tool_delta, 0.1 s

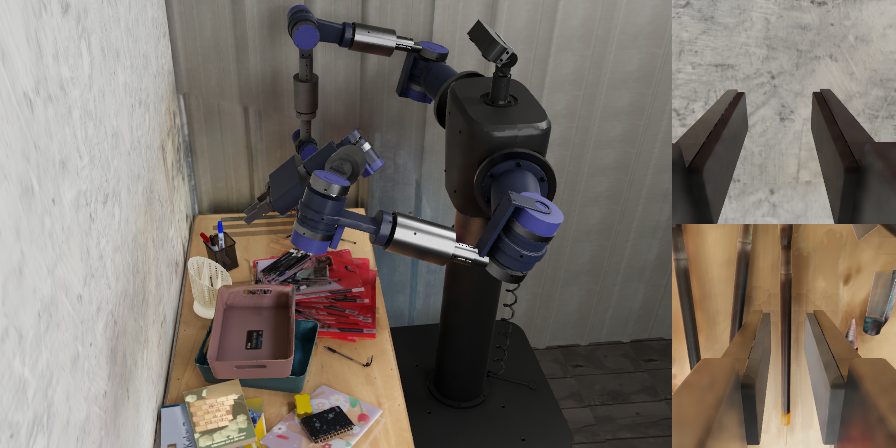R -71 1306 1853, 3 100 7, 40 -8 91, 15. L -209 944 1418, -78 61 -10, 13 0 -99, 28. Camera 1333, 0 56 83, 100 0 0

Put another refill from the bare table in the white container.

R501499502500500499498 L503499501500501501499
